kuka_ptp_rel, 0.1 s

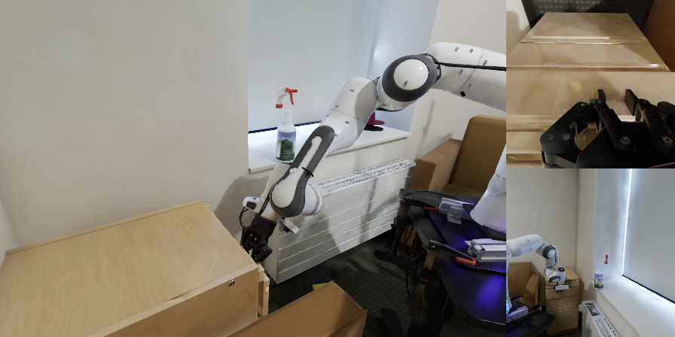R joints -9 74 22 -88 23 177 -78, 699 132 -122, 30 34 -89, -74 67 1, 36. Camera 509 762 486, 24 -89 -39, -97 -26 0

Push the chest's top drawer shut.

PTP_REL {A1 0.26, A2 0.14, A3 -0.14, A4 0.40, A5 0.00, A6 -0.19, A7 0.20}
GRIP(35.7)
